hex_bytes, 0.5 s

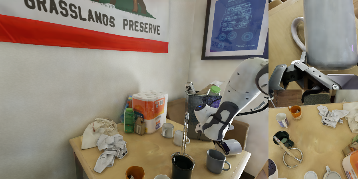R 569 538 735, 54 84 5, 10 0 -99, 87. Camera 573, 0 21 98, 100 -2 0

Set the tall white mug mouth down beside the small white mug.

7FD7FD7FB8008008000BA
